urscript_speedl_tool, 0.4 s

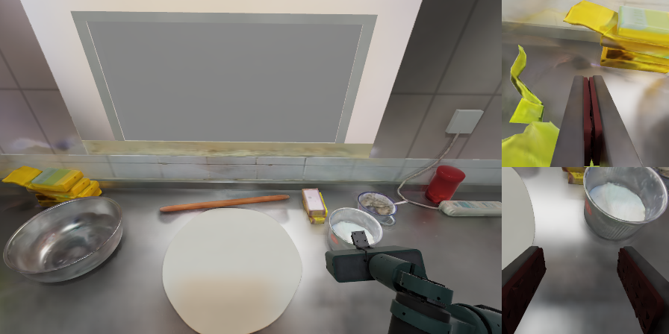R 243 484 348, 10 72 69, 99 -14 0, 43. L -817 469 459, -15 47 87, 99 0 17, 0. Base. Head 0 34. Camera 663, 1 56 83, 100 -1 0

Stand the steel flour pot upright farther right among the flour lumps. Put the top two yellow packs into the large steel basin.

speedl(in_tool([0.000, 0.000, 0.000, 0.00, 0.00, 0.00]), a=5) # right
rq_move(127) # right
speedl(in_tool([0.000, 0.000, 0.000, 0.00, 0.00, 0.00]), a=5) # left
rq_move(255) # left
set_base([0.050, -0.006, -0.002])
set_head([0.00, 0.00])
